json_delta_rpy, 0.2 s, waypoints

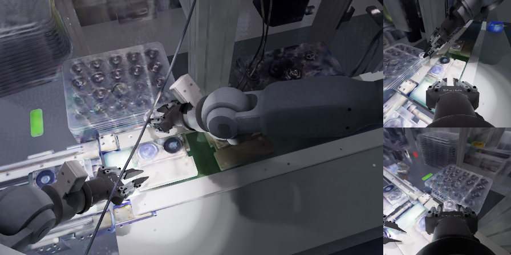R 598 40 68, 58 41 -70, 58 -81 0, 43. L 450 102 48, 33 -70 -64, -90 -43 0, 21. Camera 120 76 778, 50 -15 -85, -28 -96 0

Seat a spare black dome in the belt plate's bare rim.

{"right": {"position": {"x": -46.8, "y": -17.6, "z": -5.0}, "rotation": {"roll": -0.1, "pitch": 0.6, "yaw": 5.0}, "grip": 0.33}, "left": {"position": {"x": 1.4, "y": -2.5, "z": -12.0}, "rotation": {"roll": 0.0, "pitch": 0.2, "yaw": 0.6}}}
